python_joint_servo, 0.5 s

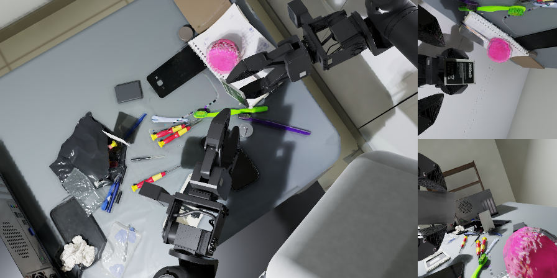R joints -28 -34 25 -51 -113 83 14, 400 -102 157, 14 98 -16, -36 -10 -93, 54. L joints 22 17 -22 -113 113 21 10, 342 -62 173, 63 -75 -18, 36 8 93, 74. Camera 197 84 1040, 15 -10 -98, -53 -85 0
right.servo_j([-0.495, -0.587, 0.439, -0.884, -1.974, 1.447, 0.238])
right.gripper.move(0.054)
left.servo_j([0.378, 0.296, -0.375, -1.978, 1.967, 0.368, 0.177])
left.gripper.move(0.074)

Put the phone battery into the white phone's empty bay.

right.gripper.move(0.035)
left.servo_j([0.369, 0.314, -0.397, -1.972, 1.983, 0.346, 0.161])
